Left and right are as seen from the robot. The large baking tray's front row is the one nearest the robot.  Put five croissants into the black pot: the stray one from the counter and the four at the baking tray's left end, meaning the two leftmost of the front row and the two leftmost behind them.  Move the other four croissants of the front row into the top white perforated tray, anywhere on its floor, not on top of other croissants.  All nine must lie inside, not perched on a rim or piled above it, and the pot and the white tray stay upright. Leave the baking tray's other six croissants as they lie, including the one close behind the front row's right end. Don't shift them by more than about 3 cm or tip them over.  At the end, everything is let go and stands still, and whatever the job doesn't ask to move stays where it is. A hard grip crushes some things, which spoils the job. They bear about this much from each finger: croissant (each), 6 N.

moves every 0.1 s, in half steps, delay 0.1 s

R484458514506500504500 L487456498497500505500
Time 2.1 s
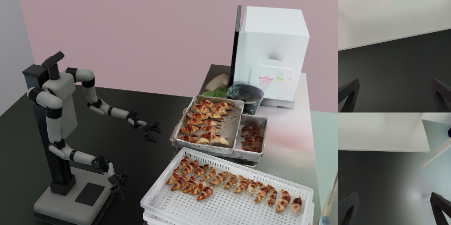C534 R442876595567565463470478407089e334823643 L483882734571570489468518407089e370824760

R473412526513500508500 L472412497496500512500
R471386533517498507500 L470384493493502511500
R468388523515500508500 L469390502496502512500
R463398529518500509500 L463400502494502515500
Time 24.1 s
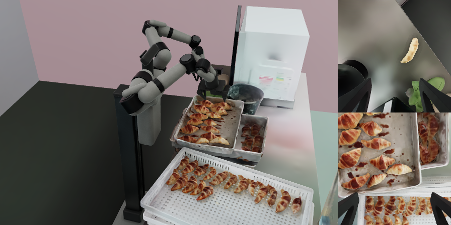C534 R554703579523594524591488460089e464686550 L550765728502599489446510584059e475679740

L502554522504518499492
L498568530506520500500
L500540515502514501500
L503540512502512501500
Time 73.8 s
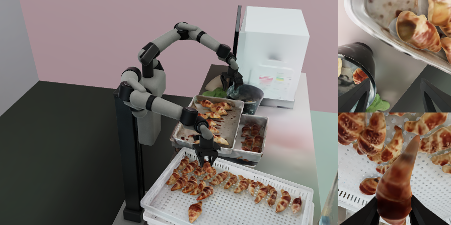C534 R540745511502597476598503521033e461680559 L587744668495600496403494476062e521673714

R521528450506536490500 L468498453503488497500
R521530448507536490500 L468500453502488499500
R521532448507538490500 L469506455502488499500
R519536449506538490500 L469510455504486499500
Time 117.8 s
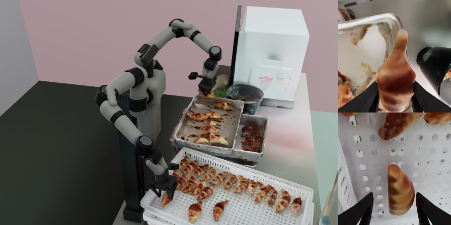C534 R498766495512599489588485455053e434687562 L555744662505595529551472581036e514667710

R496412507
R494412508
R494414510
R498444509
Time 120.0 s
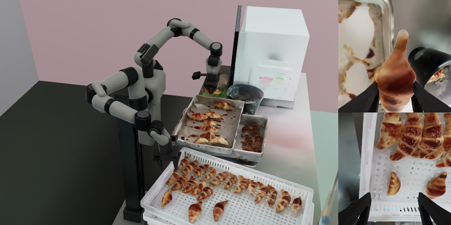C534 R503745512512599491596486476059e423688569 L563743667507597523531476592036e511668715

R516492558495474505500 L537502527489472491500
R515492552495476505500 L535502528492476492500
R517494553497476505500 L534504526492476494500
R516494558497474505500 L538504525490474493500
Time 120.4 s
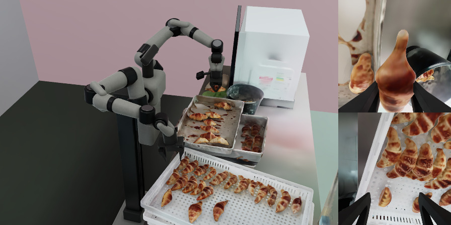C534 R507743524511599491599488493059e421689570 L569743671509598518513481597036e509669719

R517494553497476505500 L534504526490476493500
R518494555497476505500 L533504528490476494500
R519496561497474505500 L537506527488472495500
R520496557497474503500 L534506526490476494500
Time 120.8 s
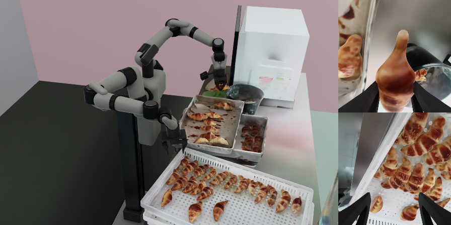C534 R509743535510599492599491509059e421689570 L576744676511599513495487599036e508670721

R521498559499474504500 L532508526488476495500
R520500563499472504500 L536506525488472495500
R519500559499476504500 L535506528491474496500
R521500561499474504500 L531508522489476497500
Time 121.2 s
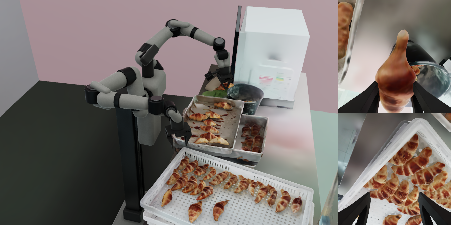C534 R514742549509599493595494530059e423688569 L584745682513599508475495597036e508672723

R522500564499472504500 L535508521484474496500
R519500561499474502500 L532508524487476497500
R521498561499474502500 L532510526489474497500
R524498564499472502500 L536510523487472497500
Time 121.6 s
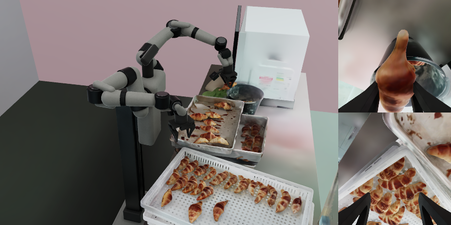C534 R517743559507600494590496544059e426687568 L590746685515599503461503592036e509673724

R523498560501474502500 L532508524489476497500
R522498562501474502500 L532508526489476499500
R523500566501472504500 L536506523485472498500
R524498562501474502500 L534508524487476497500e512514513
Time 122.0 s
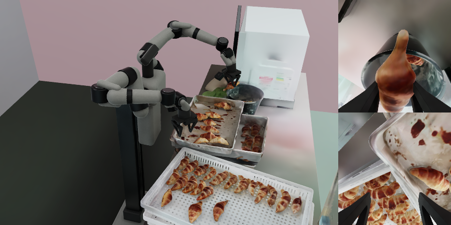C534 R521743572505600495580499561059e432684565 L597748691516599498443511582036e511675726

R524498564501474502500 L533506520487478497500e512514513
R525498568501472502500 L537508527487472499500
R522498562501474502500e544490479 L532510526490474501500
R522500562502474501500e548492478 L534506524487476499500
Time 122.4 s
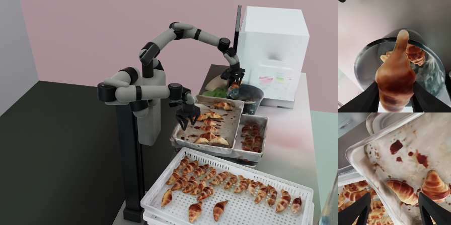C534 R526743583505600495569500573059e439682563 L602749694517598493432517571036e513677727

R520508563502474506500 L537504521485474498500
R517508553502478506500 L535504521487476499500
R521502561501474502500 L533508522488478501500
R525498568501472502500 L539508522485474500500
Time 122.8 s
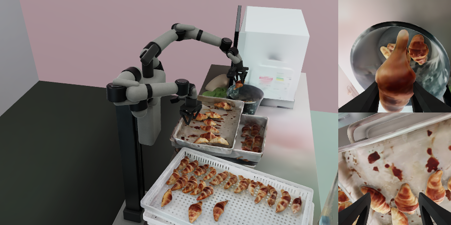C534 R529744595503600496555501583059e449680560 L609750699519597488421522557036e516679727

R522500562502474501500 L535508519487476499500
R520502563502474501500 L534518517488478501500
R525500566502474501500 L540522518486474502500
R522500562502474501500e563486511 L536524519488476501500
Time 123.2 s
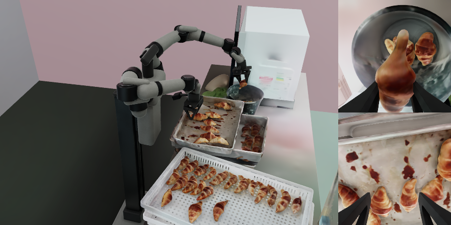C534 R534744608502600497538502593059e462679559 L617753704521596481411527538036e520683726

R517504560503476503500e560488514 L530542510490482501500
R521504559502476501500 L532556503490484501500
R519506561502474501500 L531566500492486502500
R513506540502484501500 L518546499497492503500
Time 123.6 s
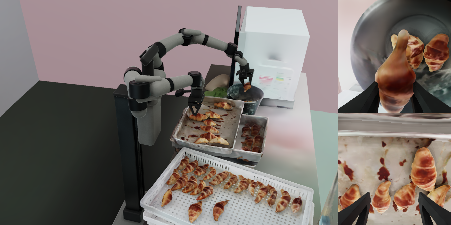C534 R537745618500600499524501597059e472678561 L622761706522595478408528526036e525686725

R513506530502488499500 L511536495
R514508527502488499500 L512530492
R514508529501486498500 L510532493
R509508524500488500500 L505534496e512518505
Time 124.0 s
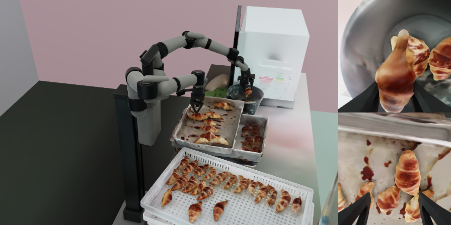C534 R538746624499600499515501599059e480678562 L624768705522595477407527524036e529690724

R509504518500492500500 L508524498e508514506
R511502516501494498500 L504520499
R508502512501494498500 L502518501
R508502512499494498500e513494511 L504516501
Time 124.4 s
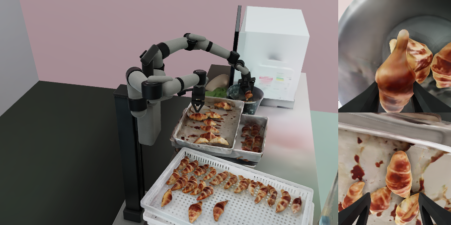C534 R539748628499600500510500599059e484679563 L625773704522595477407527524036e531693724

R508502514500494500500e514492513 L504516499
R510500514499494498500 L506516498
R505504509 L504510501
R503502503 L505504503
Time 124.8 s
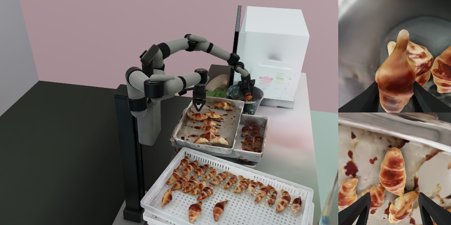C534 R541747630500600500507500600059e486679565 L625776703521595477407527524036e532694724

L505500503
L504498501
L504498501
L505498503
hold
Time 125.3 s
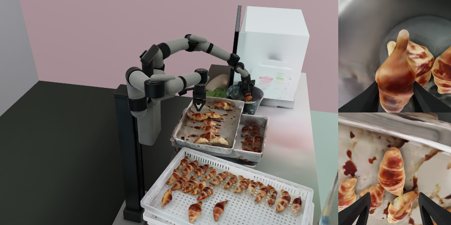C534 R541748630500600500506500600059e487679565 L625776703522595477407527524036e532695724

hold
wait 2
R499504498 L501502498
R499510498502502499500 L503508497
R499510498 L501510498
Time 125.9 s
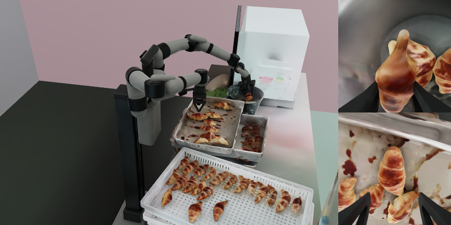C534 R541748630501600500506500600059e487679565 L626777703522595478407527524036e533695724

R499512496500504500500 L501510498
R499512496500506500500 L501510498
R497510497 L501508498
R499510496 L501508498
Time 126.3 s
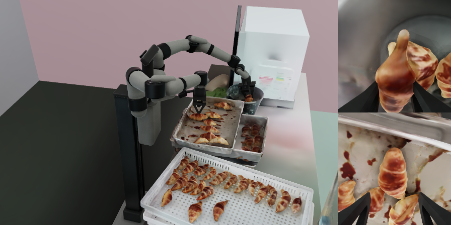C534 R541751630501600500507500600059e487679564 L626779703522595478407527524036e534696723

R499512496502504499500 L504510499
R497512497 L504508499
R499512498501504502500 L501510498
R499512498 L501508496
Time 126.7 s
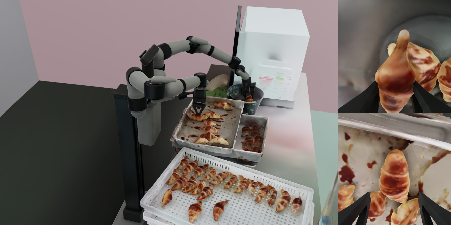C534 R541754629501600501509499600059e487680564 L627781703522595478407527524036e535697723

R499512498 L501508496
R500512500 L501508498
R501512502 L503510497
R499512502 L501510498
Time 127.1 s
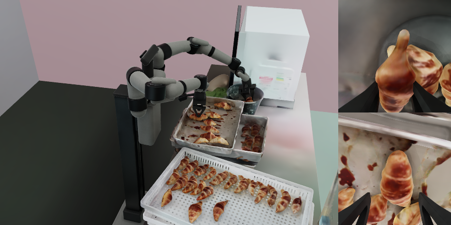C534 R541756628500600500510500599059e487681563 L628783702522595478407528524036e536698722

R499512502 L501510498
R497514503 L501510498498500501500
R497512503 L499510498
R497512503 L498514499
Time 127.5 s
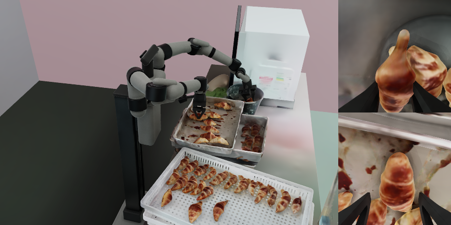C534 R541758628500600500510500599059e488682563 L628784702523595477407528523036e536699722

R499512502 L499516498
R499512502 L499514498
R499512502 L497514497
R499512502 L499514496
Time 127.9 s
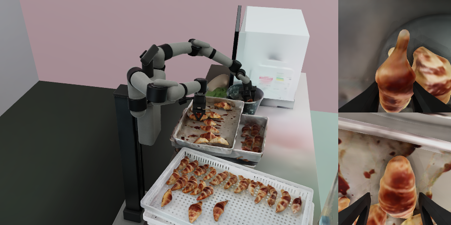C534 R542761628501600500510500599059e489683563 L629787701523595477407528523036e537701721

R497512503 L499510496
R497506505 L499506496
R499502504
hold
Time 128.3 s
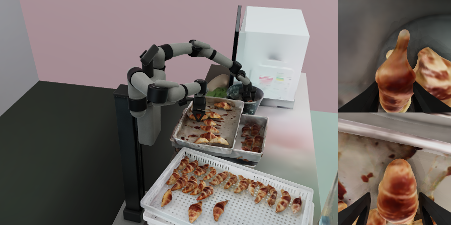C534 R541763628500600500510500599059e490684563 L629789701523595477407528523036e538702721

hold
hold
R499498502500506500483 L498500499500500500514
R497498503500510500483 L498500501500500500514
R494498502500506500485 L498500501500500500509
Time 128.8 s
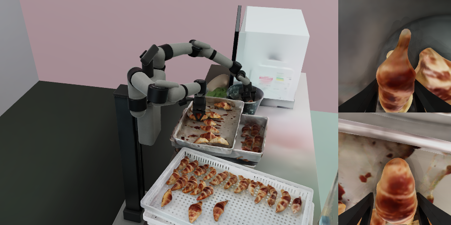C534 R542763629501600500512500599047e490684563 L629788701523595477407528523044e538702721

R496496501500502500495
R496496501
R498496499
R498496499
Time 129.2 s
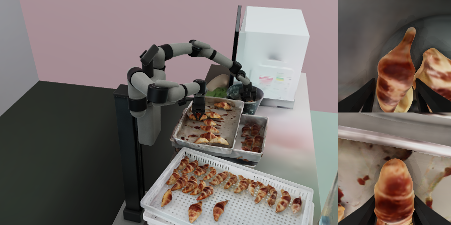C534 R541763629501600500513500599038e490684563 L629788701523595477407528523049e538702721

hold
hold
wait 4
R500490500 L497482503
R500480500 L493466506
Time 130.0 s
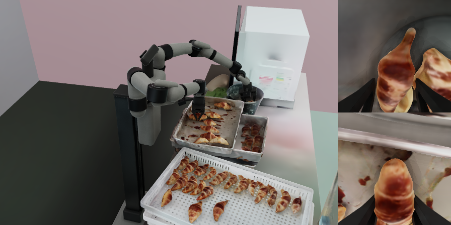C534 R541763629501600500514500599038e489683563 L629788701523595477407528523049e537701721

R502464499 L490438515
R501454498 L487416520
R506440498 L486400525
R505438495 L485394527
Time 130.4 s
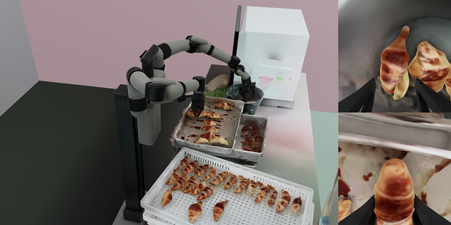C534 R539756630499600501514499599038e487681563 L626775703523595477407528524049e532695724

R506452492 L488416522
R507468494 L492444515
R503480497 L491468507
R503482497 L492476502
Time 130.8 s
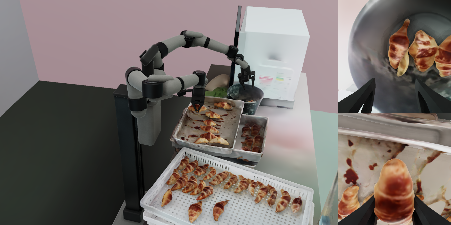C534 R540749629499600501514499599038e484678564 L624763706524594477407529523049e527689726

R505484496 L495476504
R505484496 L496476507
R505484496 L495478505
R503486497 L496478501
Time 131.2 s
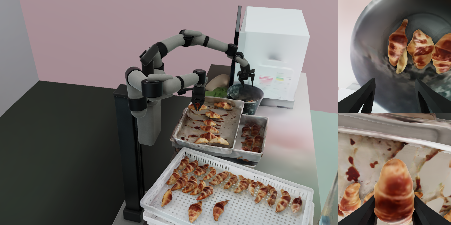C534 R540748629499600501514499599038e484678564 L623760707523595478407529523049e526688727

R503486497 L496480501
R503488497 L497482503
R505490496 L497488503
R505492495 L498492501
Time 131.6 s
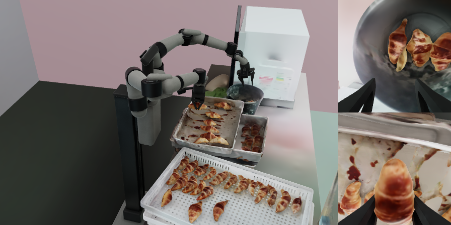C534 R539747630499600501514499599038e483677564 L623758708523595478407529523049e525687727

R505492496 L499494498
R503492497 L499494498
R503492497 L498494499
R501496498 L498494499
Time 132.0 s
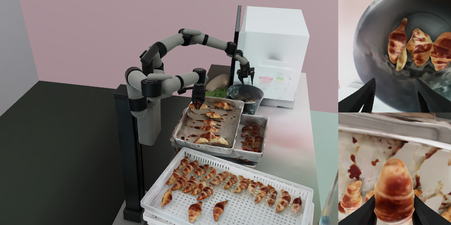C534 R540746629500600500514500599038e483677564 L623757708523595477407528523049e524687727

R502496499 L500494500
R502496499 L501496502
hold
hold
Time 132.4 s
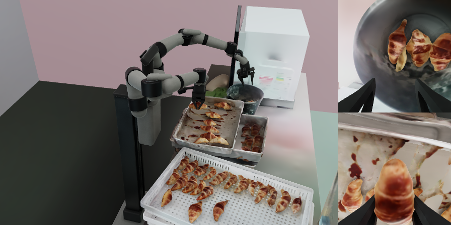C534 R540746629500600500514500599038e482677564 L623757707523595477407528523049e524687727

hold
R494492471500512500500 L493488491506508498500
R488486443500522500500 L486480481510518499500
R488484429500528500500 L483474478512522497500
R484494430501528502500 L486474479513522496500
R484498428501528502500 L483478478514522498500
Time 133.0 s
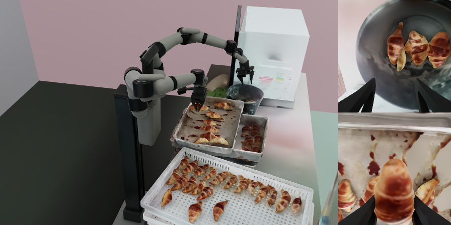C534 R539742619501600501527499596038e473677562 L620753705522595480410528534049e522685727

R483498432500526500500 L484478480514520498500
R483498432500526500500 L483478476512522499500
R483500430500526500500 L482478474512524499500
R484502430501526502500 L485478477514522498500
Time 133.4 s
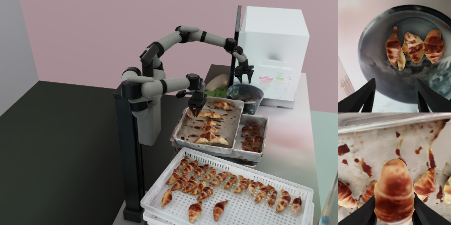C534 R537742605501600501544499590038e462678560 L617749701520597485416525548049e521682726

R484502430501526502500 L485480475515522500500
R484502428501528502500 L482482474513524501500
R484502430500528500500 L482482474512522499500
R484502430500528500500 L483484476512522499500
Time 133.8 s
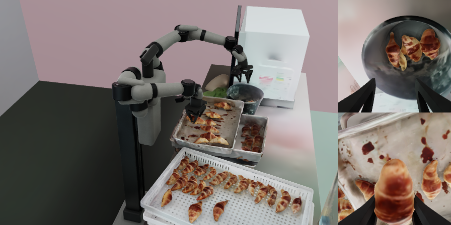C534 R534742591501600501559499581038e452679560 L613746696518598490424521562049e520680725

R484500428498528501500 L482486474513524501500
R484502428499528502500 L483488476513522501500
R486502427500526500500 L482488474513522501500
R485504425500528500500 L482488472513524501500
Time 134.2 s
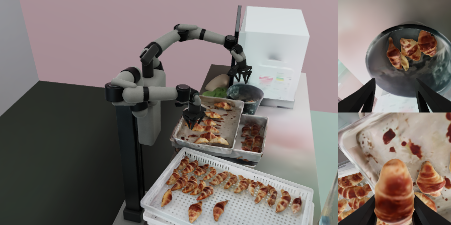C534 R531742576501600500574499567038e444681561 L609743691516599495435514575049e519679724

R484504428501528502500 L482492472513522501500
R482506428499528502500 L481494470513522501500
R482508428501528502500 L481492470513524503500
R482508428501526502500 L482496472511524503500
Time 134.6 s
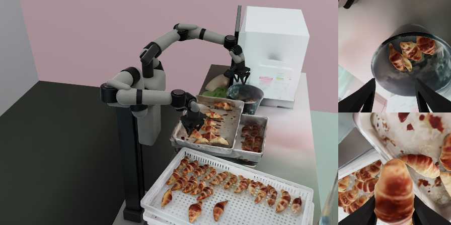C534 R528741562502600501585498553038e440682562 L605742686514599501447507585049e519677722

R481508426499528504500 L482498472511522503500e508500498
R481508426499528502500 L479496470511524501500
R483506430499528502500 L479500470511522501500
R484506428501528502500 L481504476511520503500
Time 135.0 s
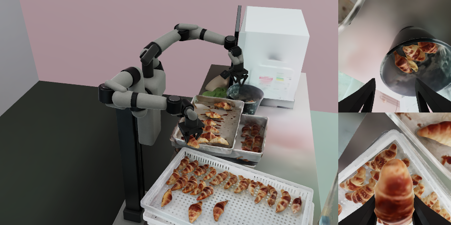C534 R526742550501600501592499538038e438683562 L602741680514599504459502591049e520677721

R483506426501528502500 L480502472514524504500
R482506428501526502500 L479500470511524503500
R484504430498526501500 L479500469511524503500
R484508428499528502500 L481496468511524503500
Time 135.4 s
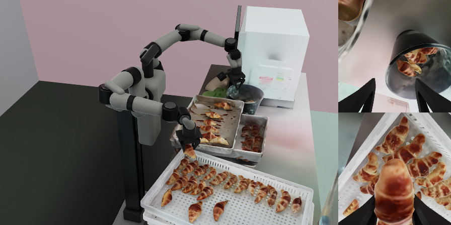C534 R522743535500600501598500521038e438683562 L597743676511599510473493596049e522677719

R485510432499528502500 L481496470511522503500
R487516431498526501500 L481498468510522506500
R487518431498526501500 L479500469510524506500
R487520433500526500500 L481500468509522504500
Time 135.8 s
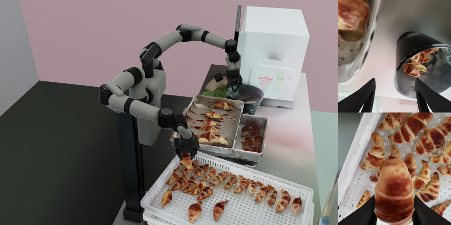C534 R519744522500600501600500502038e440684560 L593742670509598516488485598049e524676716

R490524436500526500500 L481502470510522506500
R492528436498526501500 L479504469510524507500
R492530440499526502500 L480504466508522506500e509490464
R492534440499526502500 L481508470508520508500e508488462
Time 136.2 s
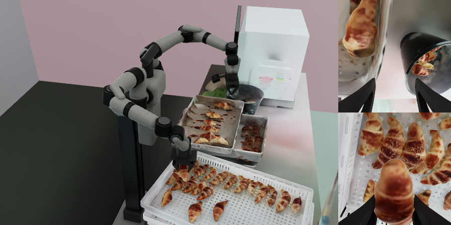C534 R516749508500600501599500484038e444684558 L589743665508597521504478598049e526676712

R491536438498524501500 L481506470508522506500
R491536444500522500500 L483504469506520507500
R494524464500516500500 L489504482505512505500
R501518473500512500500 L491504484503510503500e500490471
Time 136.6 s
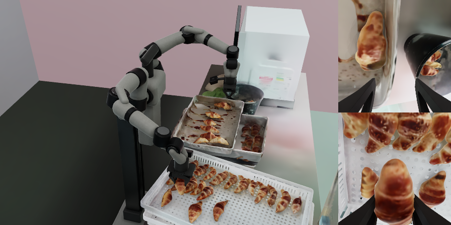C534 R513755496499600500594501467038e449686556 L585745659506596526519474595049e528675706

R503516472499512498500 L492506486503510503500e500488469
R500518471500512500500 L491502482503512503500
R495518476500510500500 L492498479501510504500
R499514482500508500500 L495500489501506502500
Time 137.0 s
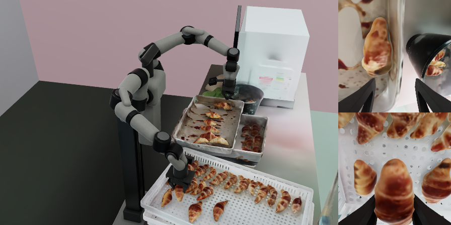C534 R512758491499600500592501461038e452687554 L583746657505596528526472593049e528674701

R502510485500508500500 L497500490502506501500e496490478
R503510487500508500500 L498502492502506501500e497490474
R503510487499506498500 L497500488501506502500
R501510487498506499500 L495498489
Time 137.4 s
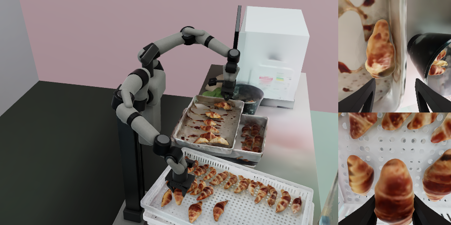C534 R512759489499600501590501457038e454688554 L583747657505596529528471591049e528673699

R501508487498506501500 L495500491501504502500
R502506493 L498500492
R501506498 L498500494
hold
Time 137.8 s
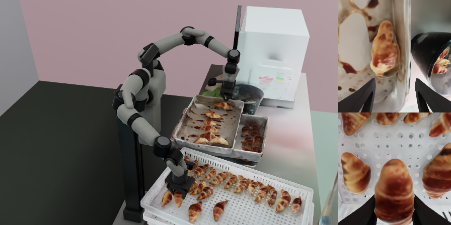C534 R512760487499600500589501455038e455688553 L582747655505596529531471591049e528673698

hold
hold
R501508498 L499504498
R501512498 L499510498
R502512499 L498512499
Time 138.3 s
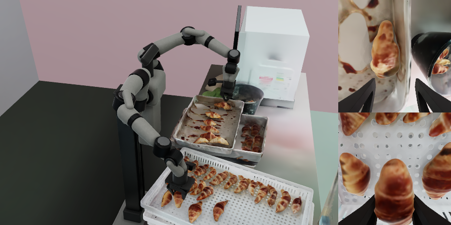C534 R512761487499600500589501454038e455689553 L582747655505596529531471591049e529673698

R499512498 L498514501
R499514498 L498516501
R499512498 L498516501
R499512498 L496516501
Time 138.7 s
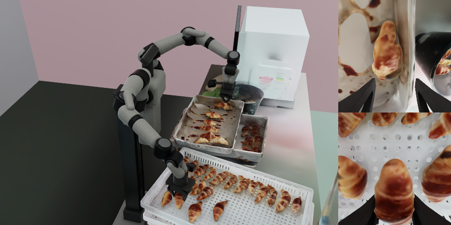C534 R513762487500600500589500454038e456689553 L582749655505596529531471591049e529674698

R499512498 L498516501
R498512499 L499514502
R499512498 L499516502
R498516499 L499516502
